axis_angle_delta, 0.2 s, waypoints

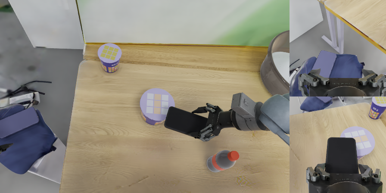R 395 -240 181, 21 52 -83, 93 -36 1, 81. L 404 402 88, 42 -36 -83, -71 -70 -5, 103. Camera 154 7 907, 43 -12 -90, -6 -99 10

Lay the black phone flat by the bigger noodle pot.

right position: -2.0 4.9 -4.2; rotation: 0.00 0.05 1.00 10.4; gripper: 6.9
left position: 2.9 2.9 -1.5; rotation: 0.43 0.53 -0.73 8.3; gripper: 9.9
